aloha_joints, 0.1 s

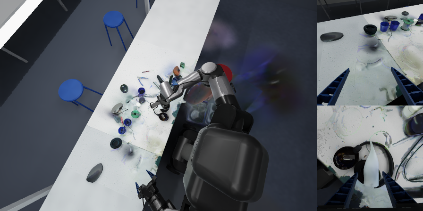R joints -42 -69 54 -108 113 -68 85, 333 -250 93, 6 11 -99, 80 -60 -1, 62. L joints 42 13 19 -129 -106 -47 -33, 252 298 137, 79 -25 -56, -30 -95 1, 101. Camera 264 -15 1053, 10 -22 -97, -91 -41 0
[0.739, 0.219, 0.329, -2.256, -1.857, -0.812, -0.571, 1.00, -0.724, -1.198, 0.940, -1.879, 1.973, -1.189, 1.489, 0.61]

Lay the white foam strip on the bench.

[0.739, 0.219, 0.329, -2.256, -1.857, -0.812, -0.571, 1.00, -0.720, -1.197, 0.946, -1.869, 1.977, -1.177, 1.482, 0.62]
